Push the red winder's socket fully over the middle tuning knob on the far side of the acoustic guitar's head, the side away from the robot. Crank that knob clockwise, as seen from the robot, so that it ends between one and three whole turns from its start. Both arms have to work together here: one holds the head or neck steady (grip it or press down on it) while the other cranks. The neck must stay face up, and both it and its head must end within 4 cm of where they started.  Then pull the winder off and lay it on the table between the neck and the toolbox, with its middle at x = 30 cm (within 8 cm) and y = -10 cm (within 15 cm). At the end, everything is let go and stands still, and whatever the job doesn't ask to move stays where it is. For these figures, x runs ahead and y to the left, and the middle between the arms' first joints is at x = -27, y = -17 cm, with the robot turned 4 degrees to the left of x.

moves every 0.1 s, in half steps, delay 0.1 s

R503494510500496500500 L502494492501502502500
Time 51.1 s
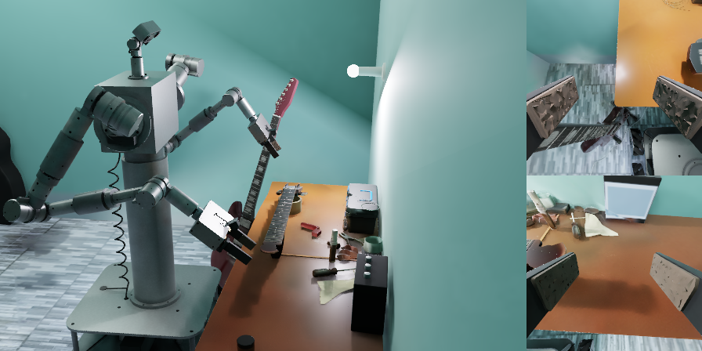C519 R497669590579561489489497401078e350646608 L519670814556582495487503401078e407663832

R503490521500490500500 L506488483502504503500
R505486525498488501500 L509484479502506503500
R505490520499488503500 L506486483
R505490520501488502500 L508486482499504503500
R504488523498488501500 L507486480500506504500
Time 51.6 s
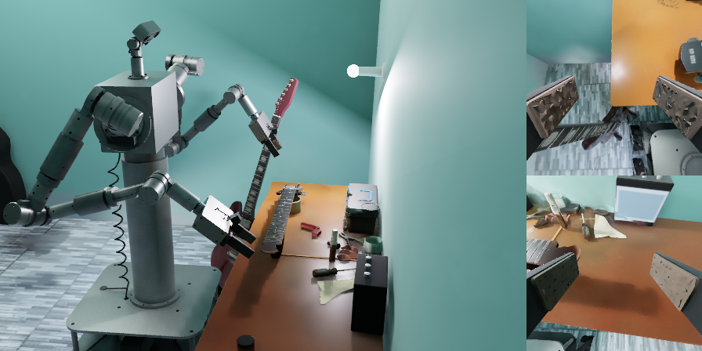C519 R498666595579561496496497400078e351647603 L520667810553585494483504401078e415664832

R505486525498488501500 L509482479502506503500
R505486525500488500500 L510482478502504503500
R505486525500488500500 L510482478499504503500
R505490520499490503500 L507484480499506503500
R508478539499480503500 L513472458502512508492
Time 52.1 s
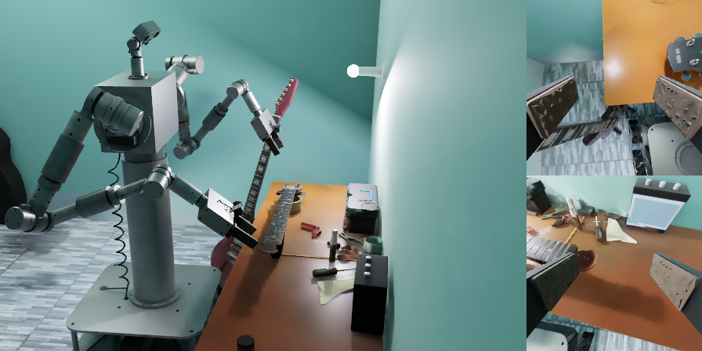C519 R499662601578562503507497400078e356649596 L521664805548587493478504402078e430665831

R514462561499468503500 L519456436505516513492
R516456569498466504500 L525444426505520513493
R515456567497466502500 L526442425503520514495
R515454567498466501500 L526442425503520514494
R518454568498466501500 L525442426503520514495
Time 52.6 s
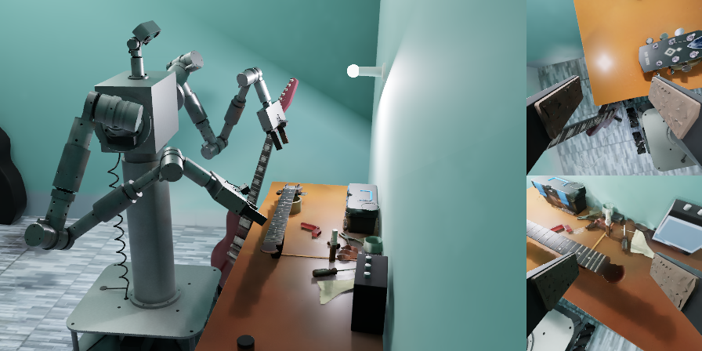C519 R502651617573564524534496406078e375654581 L525654790533594491462504407067e460660821

R518454568499466503500 L522444425504518516494
R515456567499466503500 L523444427503518514495
R515454567498466501500 L521448428503520514494
R517452566498466501500 L520444426503520514495e573434447
R510474538498480501500 L512466456502510508500e543460475
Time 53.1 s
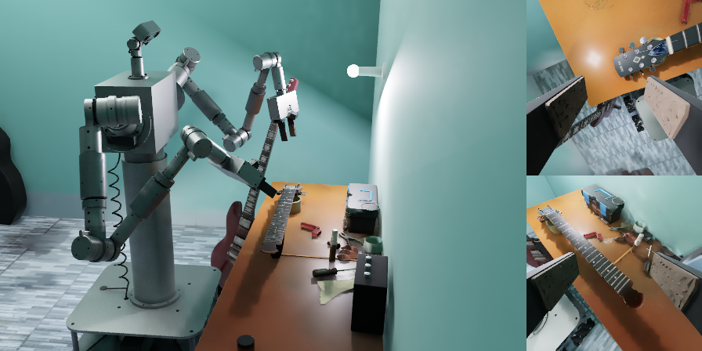C519 R507639634561566544561497421078e406656571 L530641772516598491446501416058e483647805

R506492510 L505488485
L501498497
hold
L501500497
L502500496
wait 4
L500502493e501500497
L507506475501504502500e503496494
L516512452499506503500e506490487
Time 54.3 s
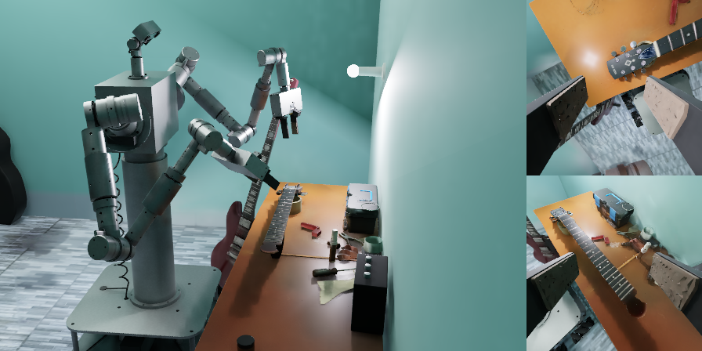C519 R508636638558566548566496425078e415655570 L531638767513599491444500417058e489642801

L522520430500508504500e509488479
L523528411501510506500e509484472
L521536396501510506500e512480468
L520546385502508508500e512476465
L517556380502508508500e512474461
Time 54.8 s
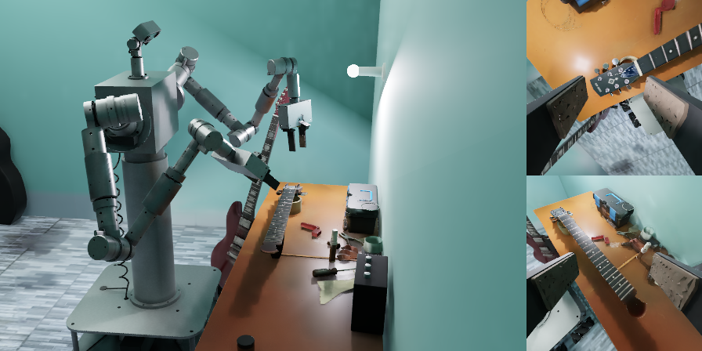C519 R508636638558566548566496425078e415655570 L537646745507599491438497422058e491638795

L515564381503506510500e510472457
L510572384503504510500e509468456
L507576392504502507500e507468457
L507580404506500506500e506468455
L508580417505496504500e505468456
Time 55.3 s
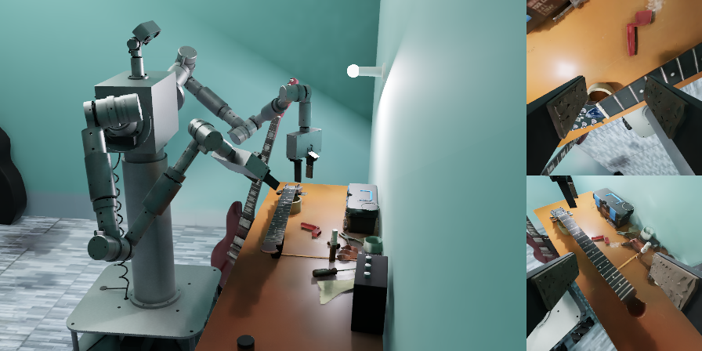C519 R508636638558566548566496425078e415655570 L541665715498600494436495424058e494630784

L510580432504494502500e502470460
L513576446505492501500e501470462
L518568460506490499500e500470463
L521560472503490498500e498476469
L520548482502492496500e498480476
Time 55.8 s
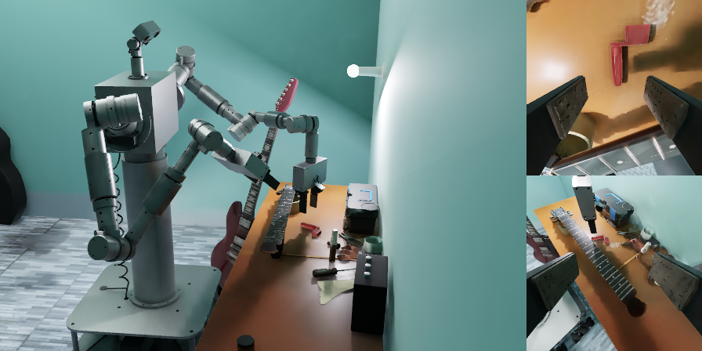C519 R508636638558566548566496425078e415655570 L544686699497600499442497419058e494622773

L517538490502492496500e498482480
L515526494503494498500e497486483
L510514497e498490488
L503504498e499498498
hold
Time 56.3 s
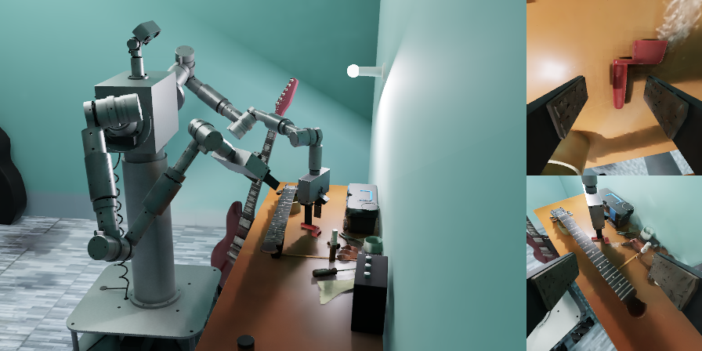C519 R508636638558566548566496425078e415655570 L548694697499600501446500416058e493618769

hold
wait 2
L495508496499500498492
L493516492499500498492
L494522494500502500489
L495522496500502500491
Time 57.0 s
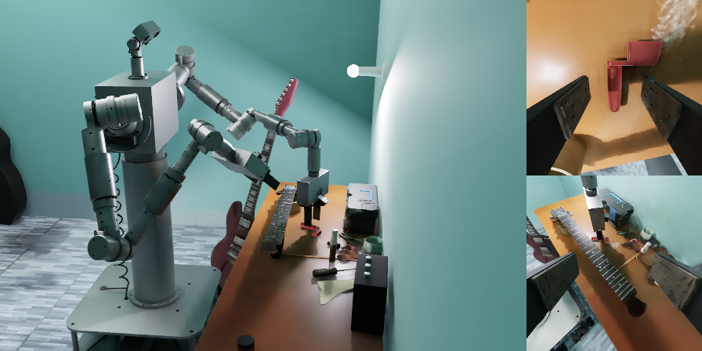C519 R508636638558566548566496425078e415655570 L547695696499600500446500416049e493619768

L497522499500500500485
L498522501500500500487
L500518500500500500489
L499516498500500500492
L500508500500500500482
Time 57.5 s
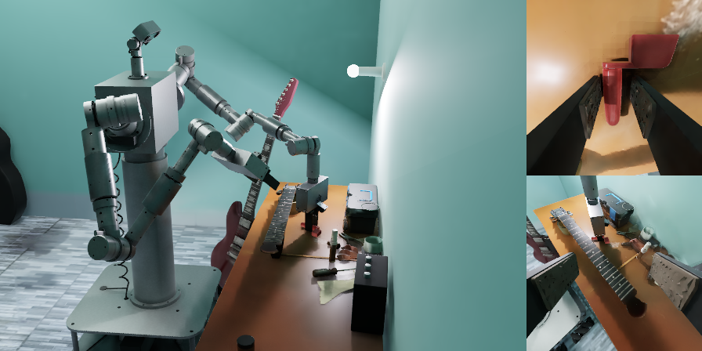C519 R508636638558566548566496425078e415655570 L546701696499600500445500416028e491620767

L500502500500500500483
L500500500500500500494
L500500500500500500495
L500500500500500500495
L500500500500500500495
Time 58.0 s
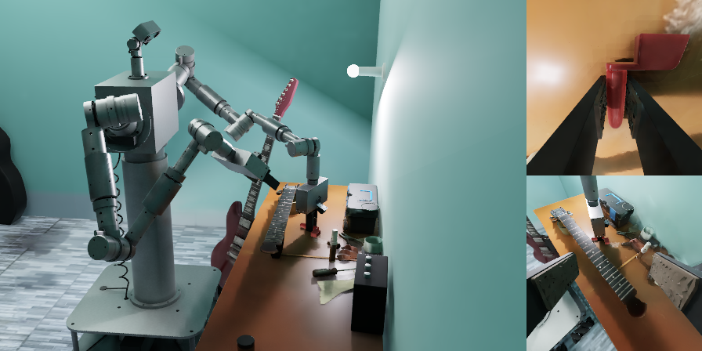C519 R508636638558566548566496425078e415655570 L546702696499600500445500416015e491620767

L500486500500508500505
L500472500500516500500
L505460513500526500500
L508452523500534500500
L512458537500534500500e528498544
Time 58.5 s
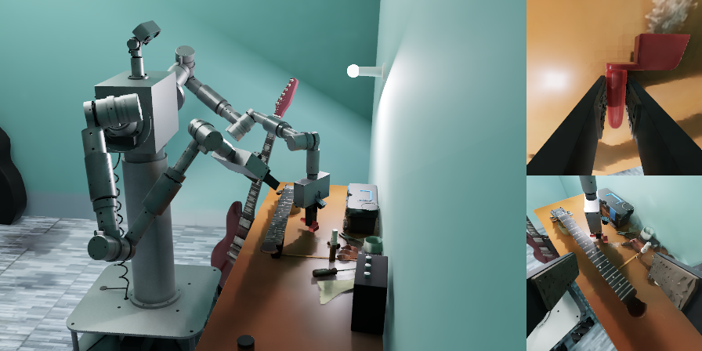C519 R508636638558566548566496425078e415655570 L547695696500600500432500426015e493620770

L513462543500534500500e528500549
L509480527500520500500
L505496509
hold
hold
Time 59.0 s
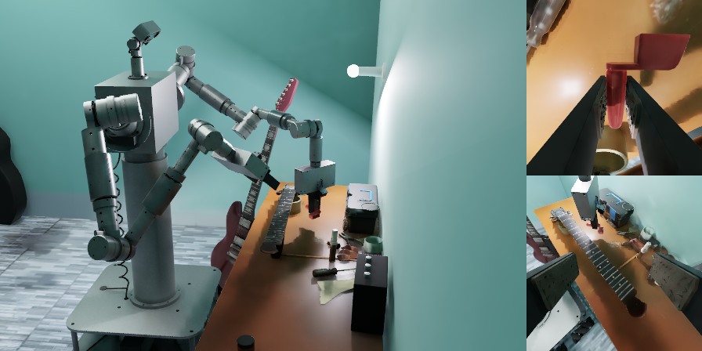C519 R508636638558566548566496425078e415655570 L549689704500600500420500440015e497620777

hold
Le500498500
L501500502498504501500e501498502
L505500504498510501500e503498505
L508498507498514501500e504498507
L511498507497518499500e507498512
L512498509497522499500e507500517
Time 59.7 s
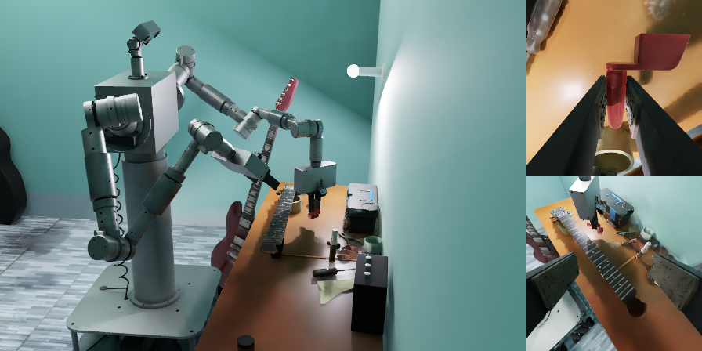C519 R508636638558566548566496425078e415655570 L550689704499600499415499448015e498620778

L515498514497526499500e509500520
L515496514495528499500e509500525
L514496517495532499500e511502528
L515498519496536498500e511500528
L518498520495538496500e510500529
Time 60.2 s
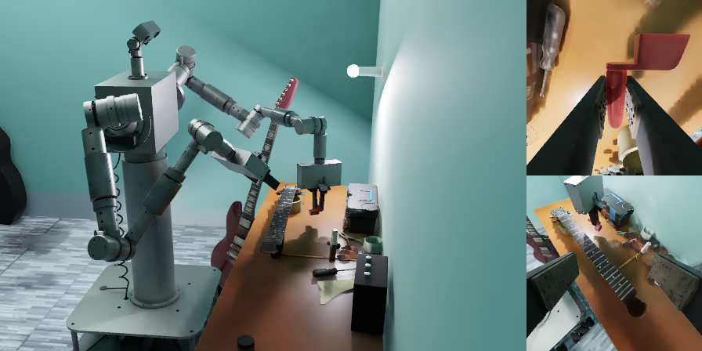C519 R508636638558566548566496425078e415655570 L554688707500600495404499473015e500620784

L517498522495540496500e512500532
L517500525496542498500e512498532
L517500525495544496500e510498533
L517498525494544494500e510498538
L513498527495546496500e510498538
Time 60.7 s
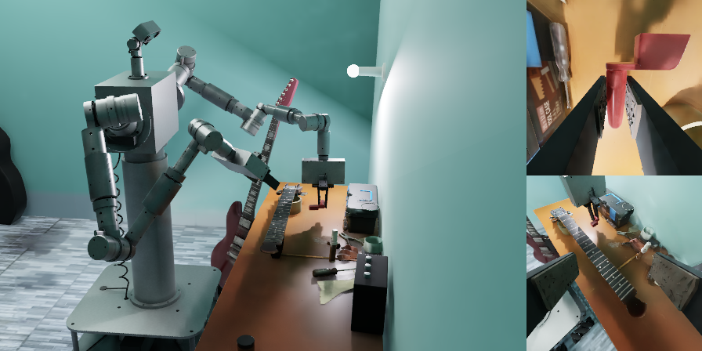C519 R508636638558566548566496425078e415655570 L558687713501600490401502513015e503619792

L514500529495548496500e509496536
L512500530496548493500e508498539
L511500531496548493500e507498540
L509502532496548493500e507496540
L509504532496548493500e507496540
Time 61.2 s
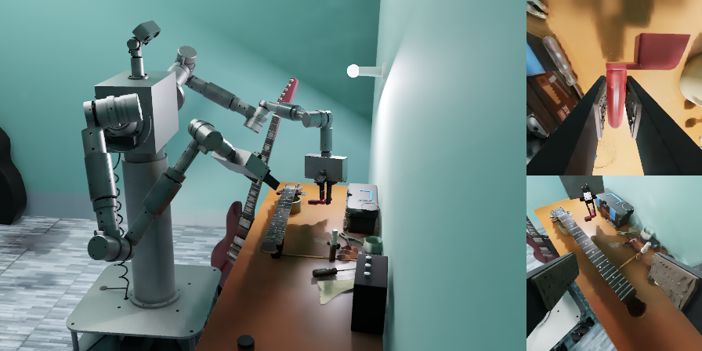C519 R508636638558566548566496425078e415655570 L561687720501599486418509557015e505619802

L506504531496548493500e506496538
L504502532496546493500e504496539
L503504533498544492500e503494537
L502504531499544494500e504494535
L501504530497544495500e503494533
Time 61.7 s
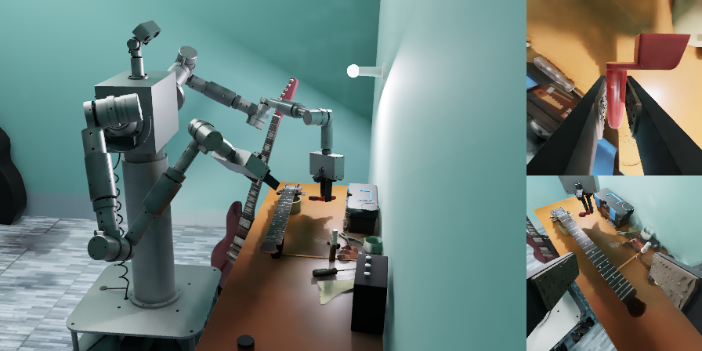C519 R508636638558566548566496425078e415655570 L562688727500598482452516586015e506618813

L500504528496540493500e501496534
L498506529499538494500e500496532
L497506527499536494500e501494530
L497504523497532495500e499496531
L497504523497530495500e499496526
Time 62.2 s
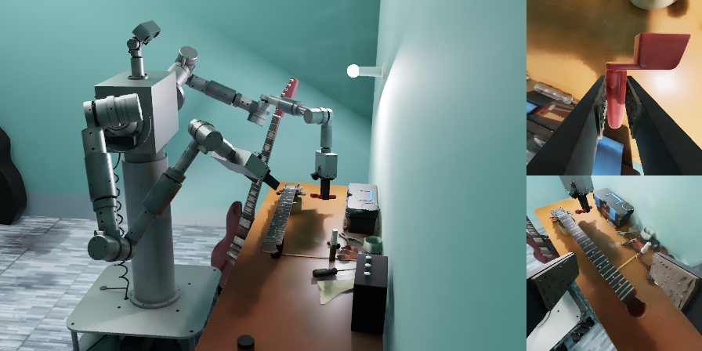C519 R508636638558566548566496425078e415655570 L562689734499598480488520597015e507616821

L496504521498528497500e498496524
L495504519498524497500e499496519
L496504514498518497500e498496517
L498504513499514498500e500498512
L498502508499512498500e500498507
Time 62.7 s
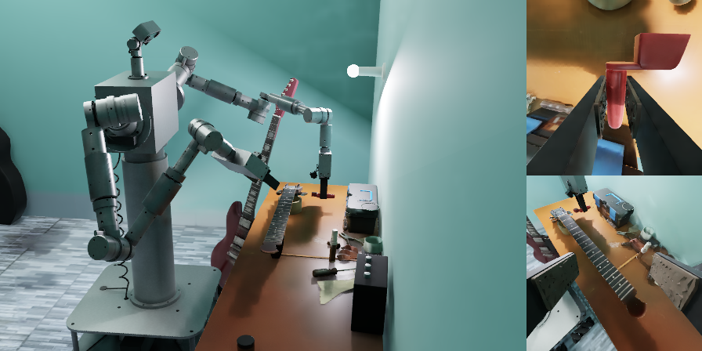C519 R508636638558566548566496425078e415655570 L561690738498598478510522597015e506615826

L499500505499508498500e499498505
Le499500503
hold
hold
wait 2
R504502507501498502500e504502502
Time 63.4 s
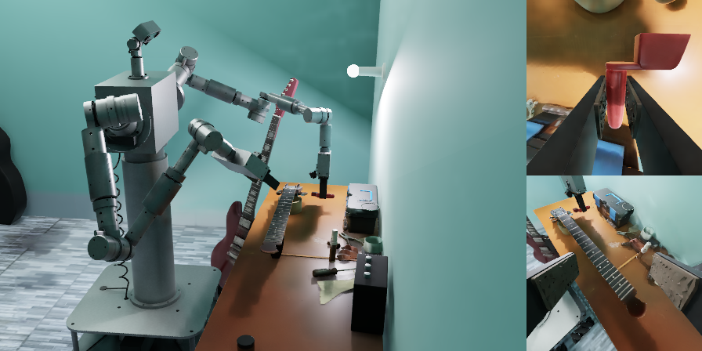C519 R508636638558566548566496425078e416655570 L561690739497598478515522596015e506615827

R516508528505492501500e518504511
R532516556508484502500e532508523
R545528583509478504500e552510535
R551534609511472503500e566510543
R550544632509466504500e574506550
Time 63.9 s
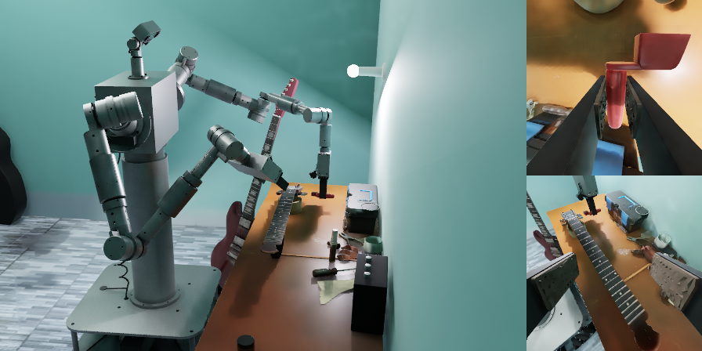C519 R515642651549565558576502435078e424656575 L561690740497598478515522596015e506615827

R547556646506464506500e583502556
R540564655503464505500e583496561
R529570656499464503500e579492561
R520572652495466499500e577486562
R511574636492470498500e569482560
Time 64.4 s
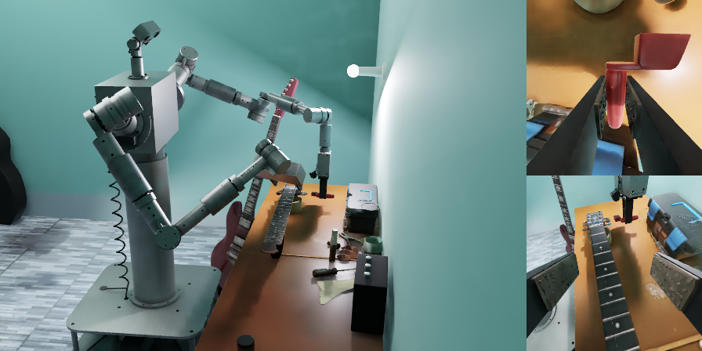C519 R526659691524565572593506464078e444656590 L561690740497598478515522596015e506615827

R503574614489474497500e558482552
R504562588489480497500e548480544
R503546563491484496500e537484532
R502526536495490496500e520490519
R500510512e506498506
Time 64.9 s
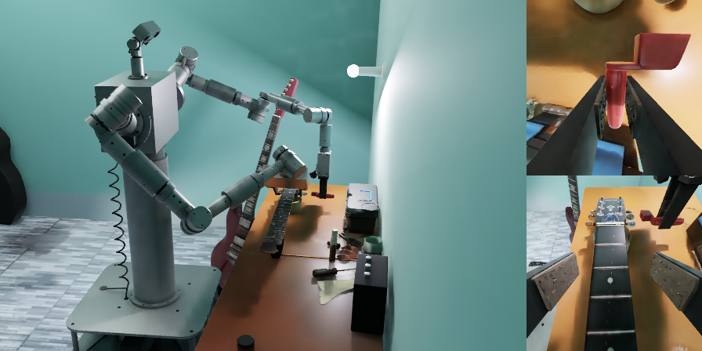C519 R527675716512570570598501483078e457652602 L561690740497598478515522596015e506615827

hold
hold
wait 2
R498506501500500500493 L497502499501498502490
R497512502500500500493 L495502499
R497512502 L495502499
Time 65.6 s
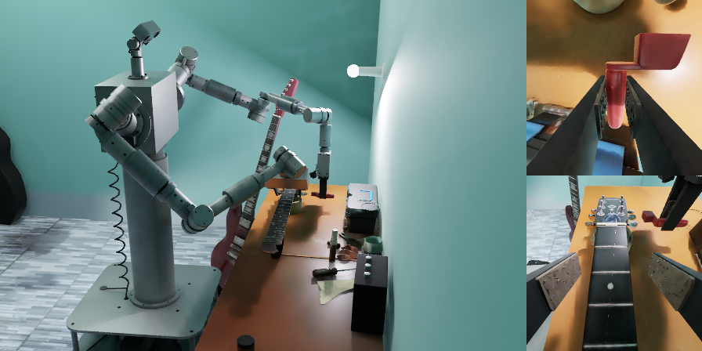C519 R527676717512570570599500484073e457652603 L561690740497598478515522596015e506615827

R498508501 L496502500
R498508501500500500493 L496502500
R498510501500500500493 L496502500502498499490
R498510501 L496502500
R500510500
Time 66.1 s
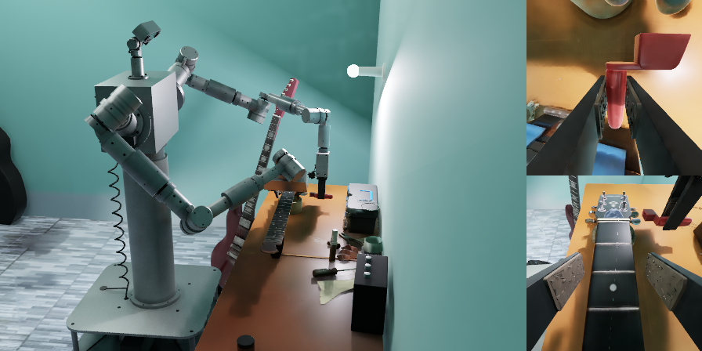C519 R526678718511570571599500484066e456652603 L559690739497598478514522596015e506615828

R500508500 L498500501
R499506503501502502488 L496502500
R499506503500502500488 L496502500
R501506502
R501506502 L498500501501498502490
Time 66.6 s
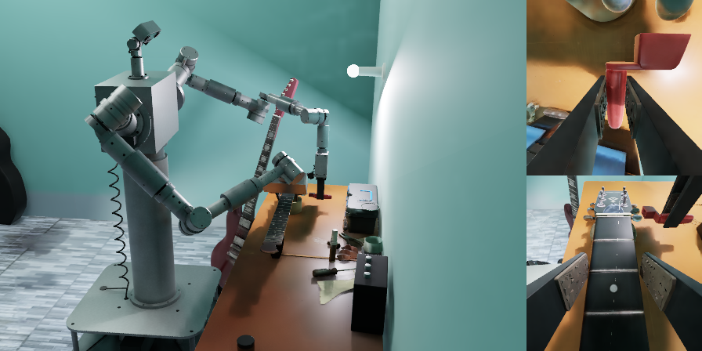C519 R526680718512570570599500483055e456653603 L558691739497598478514522597015e506616828

R499504503 L497502499
R500506500 L497502499
R500506500 L496500500
R501504502
R501502502500500500483
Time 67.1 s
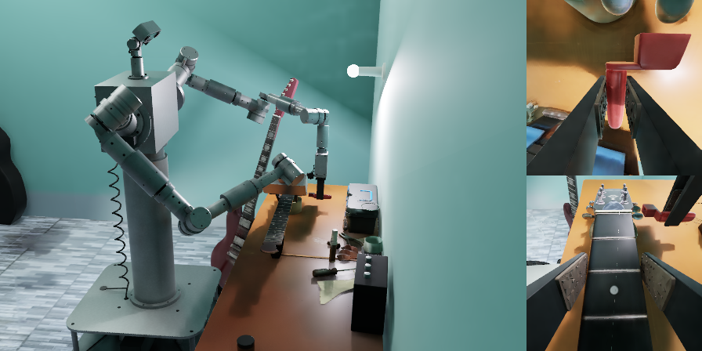C519 R526682718512570570599500483054e455653603 L558691739497598478513522597015e506616828

R500500500500500500483
R500500500500500500492
R500500500500500500492
R500500500500500500492
R499502498
R499504498
R499506498
R499506498
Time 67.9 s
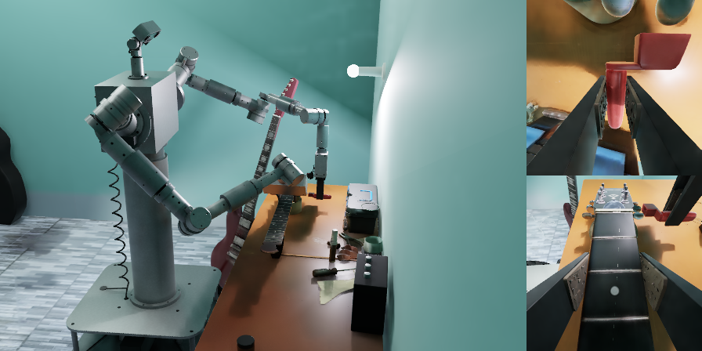C519 R526682718512570571599500483046e455653603 L558691739497598479513522597015e506616828

R499506498
R499504498
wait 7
L499502503
L498502504502500499490
R501504497 L498500504
